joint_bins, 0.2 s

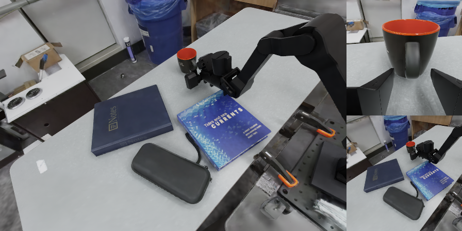R joints -15 142 68 59 6 2, 560 -174 43, 90 -36 -26, -37 -93 0, 47. Camera 228 323 516, 45 -40 -80, -79 -60 -14

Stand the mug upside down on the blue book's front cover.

128 131 132 126 128 128 140
